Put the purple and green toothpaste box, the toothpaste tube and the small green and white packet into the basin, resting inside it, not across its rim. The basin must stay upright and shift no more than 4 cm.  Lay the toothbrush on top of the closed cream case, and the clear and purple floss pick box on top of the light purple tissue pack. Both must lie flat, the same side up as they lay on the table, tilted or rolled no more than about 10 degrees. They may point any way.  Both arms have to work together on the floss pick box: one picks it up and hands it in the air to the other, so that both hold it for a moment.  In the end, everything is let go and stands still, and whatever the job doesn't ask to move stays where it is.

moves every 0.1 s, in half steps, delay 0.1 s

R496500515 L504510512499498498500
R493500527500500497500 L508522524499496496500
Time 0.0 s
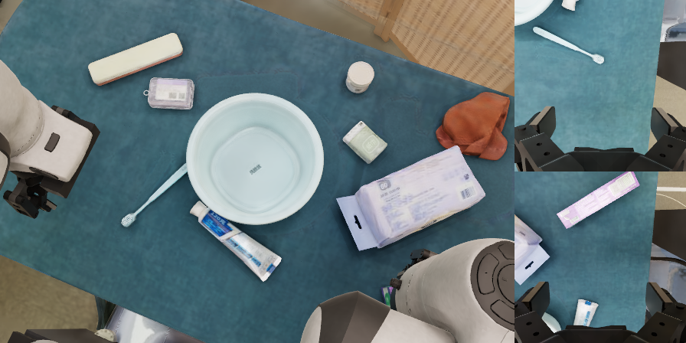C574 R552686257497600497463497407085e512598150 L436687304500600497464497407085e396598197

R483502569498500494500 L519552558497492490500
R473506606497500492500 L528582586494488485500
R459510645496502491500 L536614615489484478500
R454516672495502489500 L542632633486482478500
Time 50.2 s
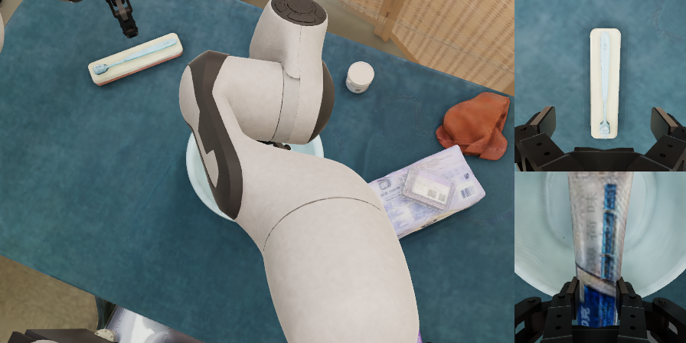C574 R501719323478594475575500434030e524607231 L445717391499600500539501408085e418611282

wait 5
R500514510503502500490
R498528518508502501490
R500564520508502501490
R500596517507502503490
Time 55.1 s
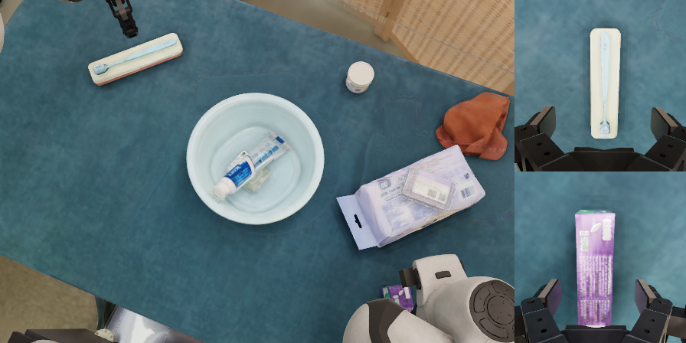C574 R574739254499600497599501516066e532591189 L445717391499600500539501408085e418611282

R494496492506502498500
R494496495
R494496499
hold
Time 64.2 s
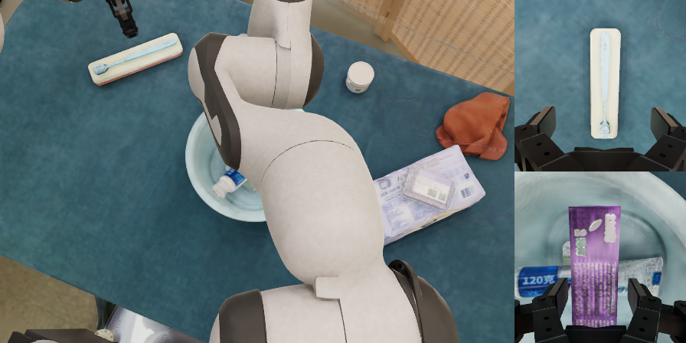C574 R505737337488594470563531571054e523624247 L445717391499600500539501408085e418611282

R507374507522500486500
R503348498535500480500
R497338485544500473500
R494372475540500476531
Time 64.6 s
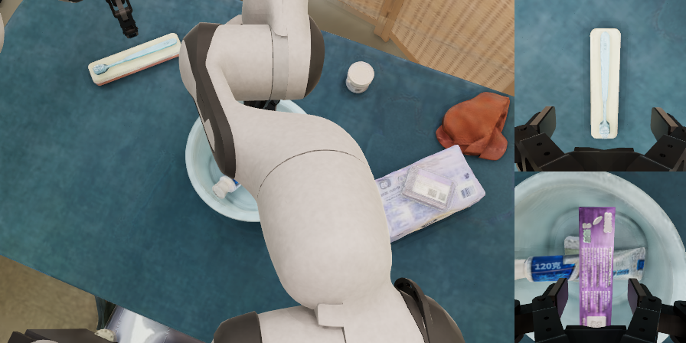C574 R507719341496598482563516576054e522616240 L445717391499600500539501408085e418611282

R494408467533500481531
R499454471520502490527
R506486481513504493518
R509504489508504497508
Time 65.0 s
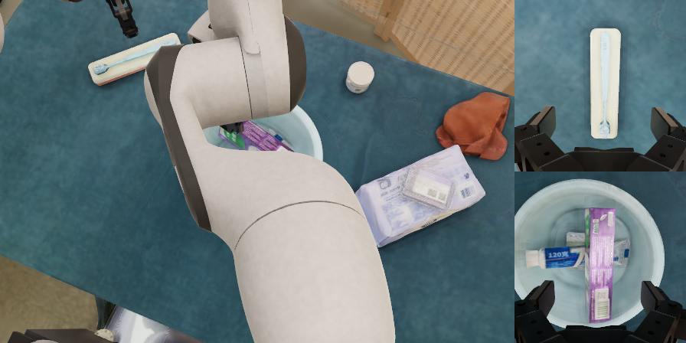C574 R505706338503600494563503578085e520606229 L445717391499600500539501408085e418611282

R508508497506504498500
R507504500504504499500
R507498503506504501500
R504496502504504499500
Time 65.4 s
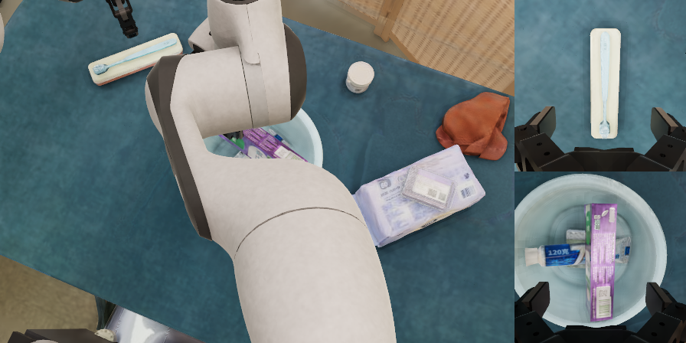C574 R506708337504600495563502578085e520605228 L445717391499600500539501408085e418611282

R502496499
R498496497
R496498498
hold
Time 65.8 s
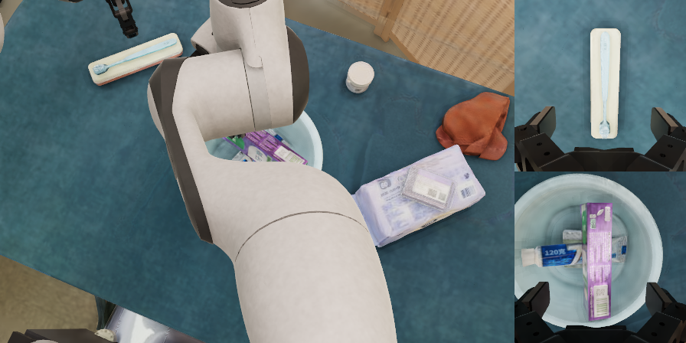C574 R506707337504600496564500577085e520605227 L445717391499600500539501408085e418611282

hold
hold
hold
hold
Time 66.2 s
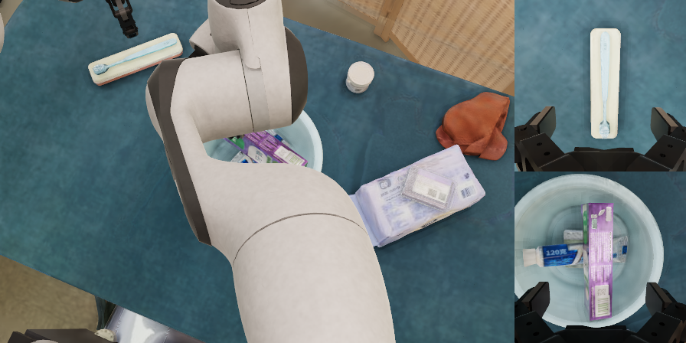C574 R506707337504600496564500577085e520604227 L445717391499600500539501408085e418611282

hold
hold
hold
hold
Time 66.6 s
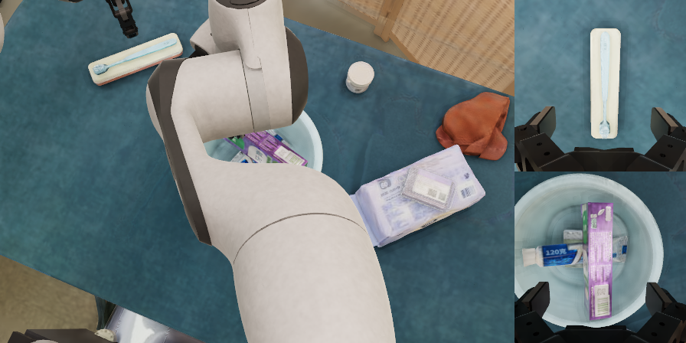C574 R506707337504600496564500577085e520604227 L445717391499600500539501408085e418611282

hold
hold
hold
hold
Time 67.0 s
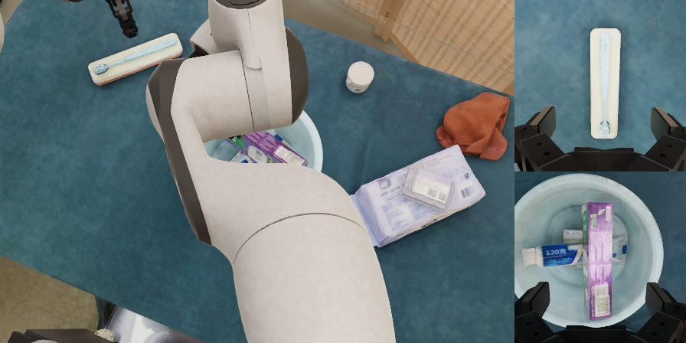C574 R506707337504600496564500577085e520604227 L445717391499600500539501408085e418611282

hold
hold
hold
hold
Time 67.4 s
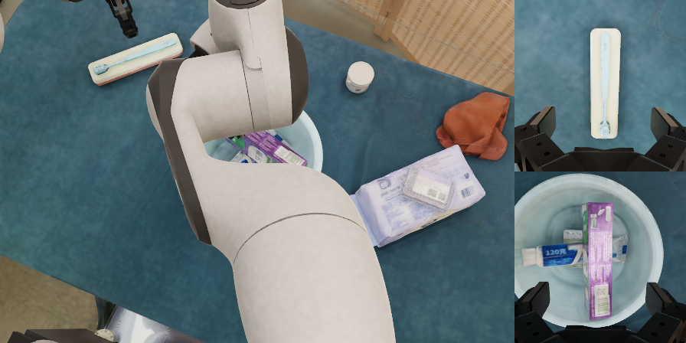C574 R506707337504600496564500577085e520604227 L445717391499600500539501408085e418611282

done
